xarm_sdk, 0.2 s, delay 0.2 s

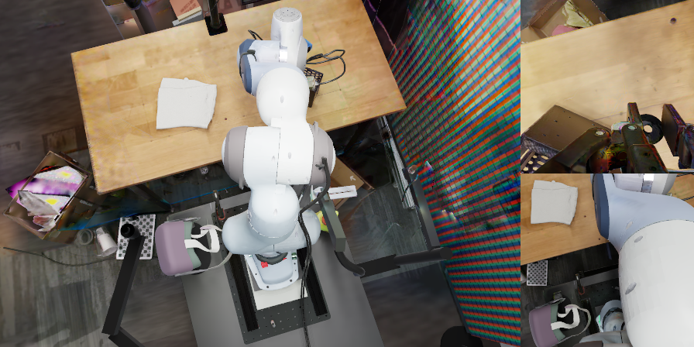R 450 -170 186, -18 3 -98, 24 97 -1, 23. Camera -120 58 1422, 25 -6 -97, -26 -97 0
arm.set_servo_cartesian([450.1, -170.0, 185.9, -179.2, -10.3, 165.7])
arm.set_gripper_position(226)

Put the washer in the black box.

arm.set_servo_cartesian([491.4, -216.0, 189.6, -180.4, -5.0, 153.3])
arm.set_gripper_position(0)
